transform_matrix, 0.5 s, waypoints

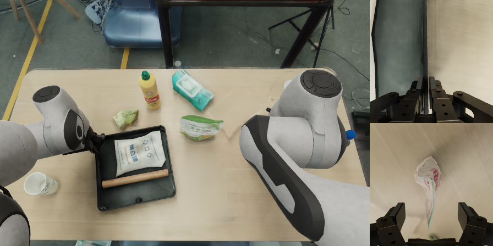R 486 -252 204, -1 -2 -100, -90 44 0, 60. L 462 339 42, -17 -5 -98, -27 96 0, 6. Camera 246 -32 893, 38 5 -93, 8 -100 -2
right matrix: -0.440 -0.898 -0.006 0.486 -0.898 0.440 -0.021 -0.252 0.022 -0.004 -1.000 0.204; gripper: 0.060
left matrix: -0.948 -0.271 -0.166 0.462 -0.266 0.963 -0.051 0.339 0.173 -0.004 -0.985 0.042; gripper: 0.006

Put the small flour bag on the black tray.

right matrix: -0.433 -0.901 -0.003 0.491 -0.901 0.433 -0.004 -0.262 0.005 0.001 -1.000 0.197
left matrix: -0.949 -0.271 -0.164 0.462 -0.266 0.963 -0.050 0.339 0.171 -0.004 -0.985 0.043; gripper: 0.000
